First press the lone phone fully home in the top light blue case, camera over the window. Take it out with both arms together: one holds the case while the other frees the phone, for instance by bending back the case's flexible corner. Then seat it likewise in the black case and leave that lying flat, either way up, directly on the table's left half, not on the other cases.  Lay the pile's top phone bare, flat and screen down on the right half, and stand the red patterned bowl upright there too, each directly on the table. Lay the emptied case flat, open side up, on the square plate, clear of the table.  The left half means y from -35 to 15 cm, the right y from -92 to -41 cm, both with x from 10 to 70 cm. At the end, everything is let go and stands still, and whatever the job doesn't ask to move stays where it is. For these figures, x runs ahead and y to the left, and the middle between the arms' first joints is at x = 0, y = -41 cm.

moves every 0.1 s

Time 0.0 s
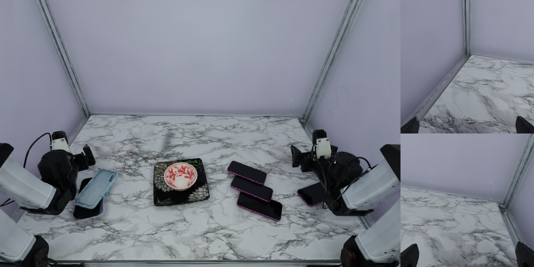C540 R598626387493507600599487508095 L388630382464514592593499536095

R508517492489509505500 L505514492488503500500
R516534484477519510500 L510528484477507500500
R519535475472527515500 L514527476472510499500
R518531469471530517500 L518521473471512498500
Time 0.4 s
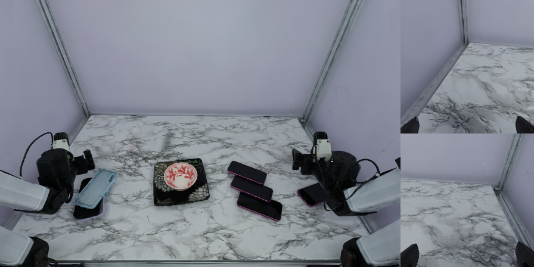C540 R600630384504521598600495497095 L390633378468527591595504532095

R518528467471532517500 L520520471470513498500
R519525467470533517500 L521519471469514498500
R517519469471533518500 L524514470468515498500
R516515466472534519500 L526510467466517498500
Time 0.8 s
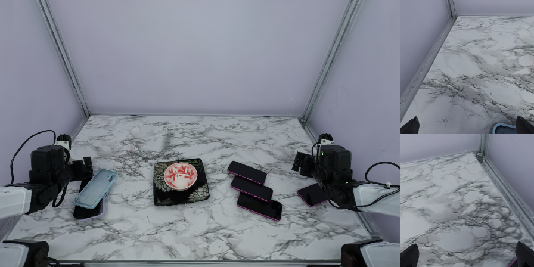C540 R602634376522546586595508471095 L395635371479550584598508520095

R515516463470535520500 L528507462463519497500
R514515459469536520500 L530506457461521497500
R512512458468536521500 L531504452458522497500
R510513456467537521500 L533502449457523497500
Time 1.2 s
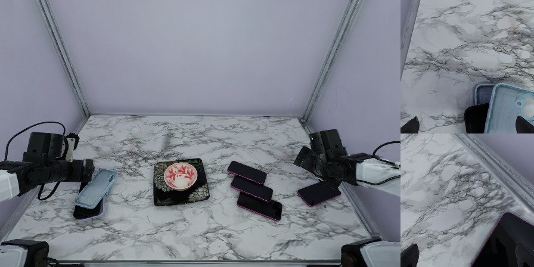C540 R604635370531568566582515445095 L401634364492571570600508503095

R508512456466536521500 L532498452459522497500
R506511456466536522500 L531497455461521497500
R507509459468534522500 L525496467471517498500
R507506462470533521500 L520494479480513498500
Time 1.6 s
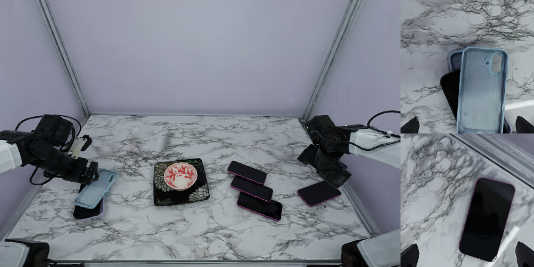C540 R606637362530591529554508416095 L410633354505592539598503481095

R506504471477525516500 L513494487489509498500
R506501480483519512500 L508494492494506498500
R502499486490511507500 L506494495497504499500
R501497490494506504500 L505493498499503499500
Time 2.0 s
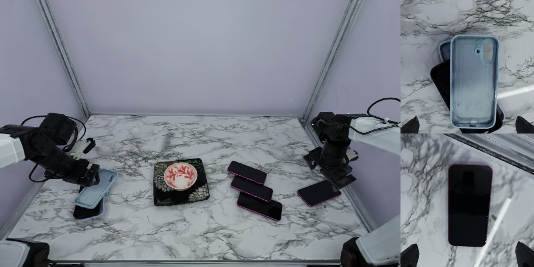C540 R607639358523597510538501407095 L411633351507594532597501477095

R500496492496503502500 L505492500
R500495494497502500500 L505492501
R501495495497502500500 L504493502
R501495496498502500500 L503497500
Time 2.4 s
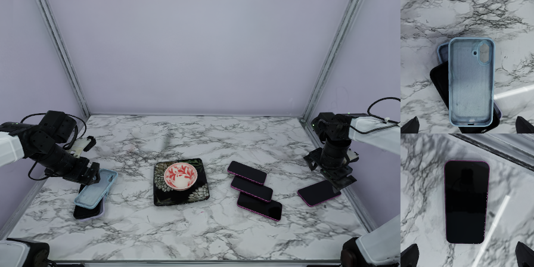C540 R607639357522597508537500407095 L412631352508594533597500475095

R501495497
R501498497
R501499498
hold
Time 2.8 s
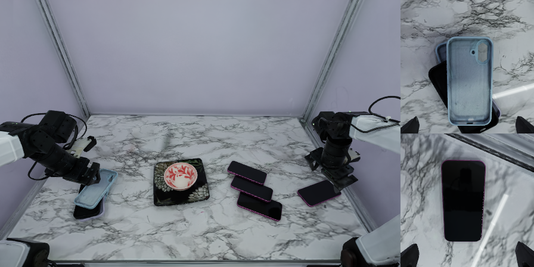C540 R607638356522597507536498407095 L412631352509594532597500475095

hold
hold
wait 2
R503510507500499503500 L500508503492499503500
R505519513499497506500 L501517506485499506500
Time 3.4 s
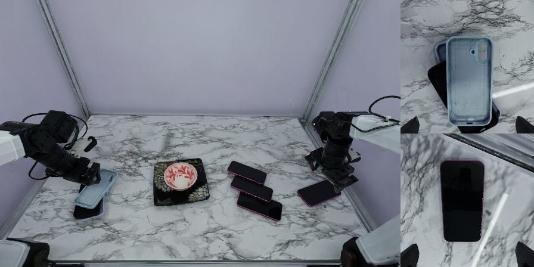C540 R607638356522597506535498406095 L413631352508595531597500475095

R512533517497498509500 L505526515477500508500
R515541519496497510500 L506530520474499510500
R513539516498498508500 L504526519480499509500
R509533513499498506500 L502522515487498507500
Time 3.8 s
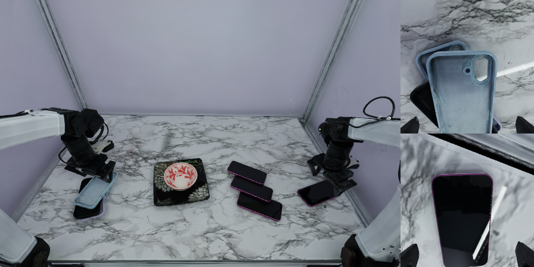C540 R613649359514599498532494405095 L417641359503600506596499472095

R503526509502497504500 L498518505494498505500
R500525504502497502500 L497515503499497503500
R498526498500497501500 L496515499499498503500
R498526493498497501500 L495518496499498503500
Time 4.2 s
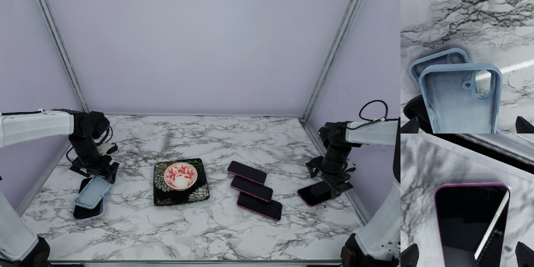C540 R614655362511599499532496405095 L417646361502600502596499471095

R498520494498497501500 L494517493497498503500
R498513495 L494514491497498503500
R498508497 L494509494498498503500
R498507496 L494507494499498503500
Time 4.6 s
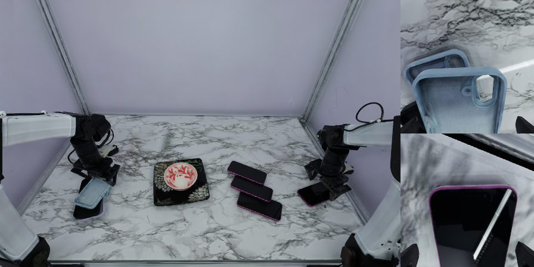C540 R614658362511599498533495406095 L417648361501600501596499471095

R498507495 L494506493498498503500
R498507495 L494507492498498503500
R498506495 L495505493498498503500
R499503497 L496503496
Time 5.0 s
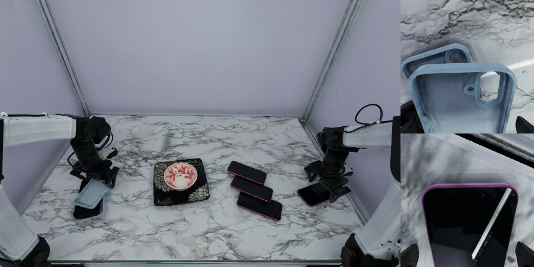C540 R614659361511599498534494406095 L416650360500600500596500472095

L498500499
hold
hold
hold
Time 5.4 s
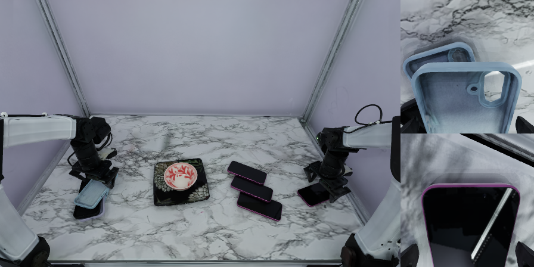C540 R614660361511599498535494406095 L416650359498600500596502473095

hold
R500500499500501500464 L500500500500500499464
R500500499500501500464 L500500500500500499464
R500500500500501500476 L500500500500500499475
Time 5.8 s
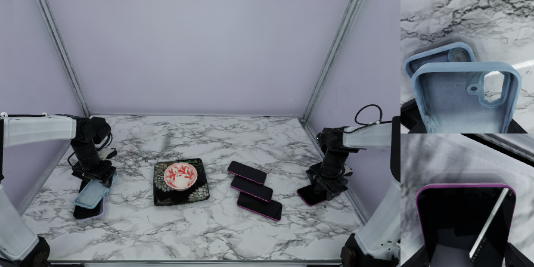C540 R614660360511599498535494406071 L416650359498600500596502473075

R500499500500501500488 L500500500500500500485
R500499500500500500488 L500500500500500500485
R500499500500500500488 L500500500500500500485
L499488495498500500490
L498476489495499501490
L501462490496495501490
L505450493499491500490
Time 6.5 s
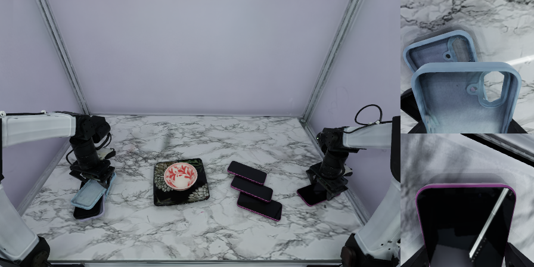C540 R614660360511599498535494406072 L416646358497600495597502475075

L526447488503481500490
L545450477505474499490
L565459468504470499490
L572465466504468498490
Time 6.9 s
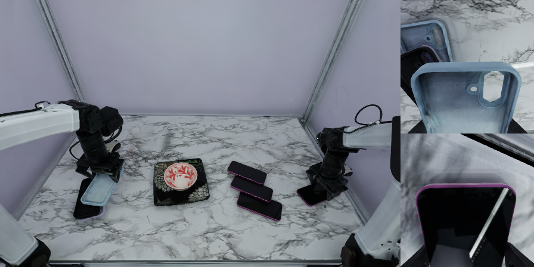C540 R614660360511599498535494406072 L430634352497600499599503490075

L576473470503467497490
L578478473503466497490
L580485475501467497490
L581493477499468498490
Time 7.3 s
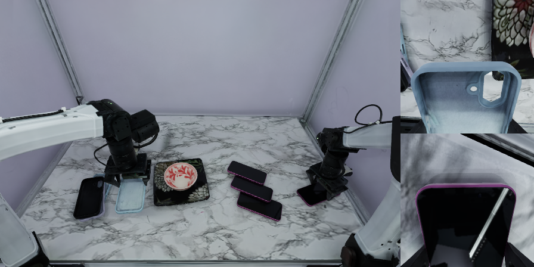C540 R614660360511599498535494406072 L456629343500600503599500512075

L580498477499469498490
L580499478499469498490
L580502478499470498490
L579504478498471499490
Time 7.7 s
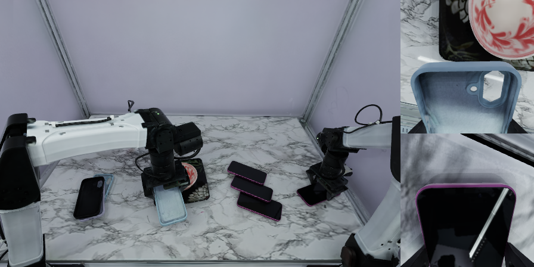C540 R614660360511599498535494406072 L482630336501600503594498534075

L577511480498472499490
L576515481497473500490
L569519485498478498490
L564521488499482497490
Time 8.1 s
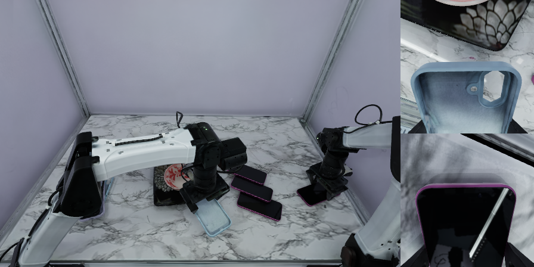C540 R614660360511599498535494406072 L508637331504600502585496552075

L541527493499488497490
L526530497500493496490
L508533499500496498490
L504533500500498498490
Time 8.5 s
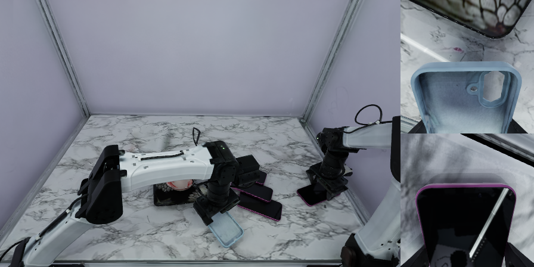C540 R614660360511599498535494406072 L515648329503600501582497558075

L505525501501499497490
L507517501501499495490
L506512501501499496490
L503511499500499498490
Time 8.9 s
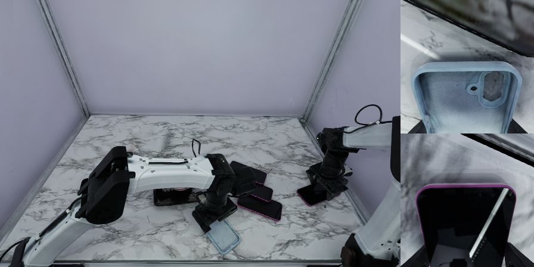C540 R614660360511599498535494406072 L514658329501600500581499558075

L504503500
L503502499
L503501499
L503501499
R499488496499500500490 L503501499500500498521
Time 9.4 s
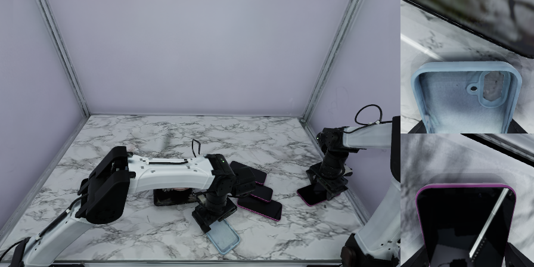C540 R614660360511599498535494406072 L514659329501600500581499558075

R499477492497500500490 L503501499500500498521
R489467491497494500490 L503501499500500498519
R480460492499488500490 L503497500
R458466484500475500490 L496486498500500501500
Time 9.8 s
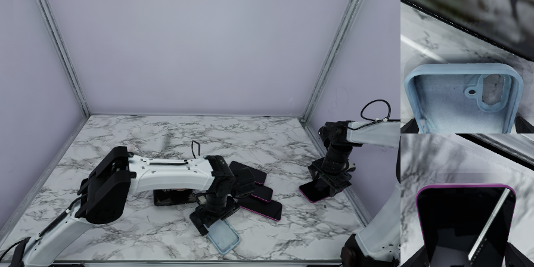C540 R611651359511599498539494408072 L514660329502600501581498559094

R438474475499463501490 L491475496499500504500
R425483468498456500490 L492461497499500503500
R422492461495454500490 L496447498
R423499459494454499490 L495443502501503498500
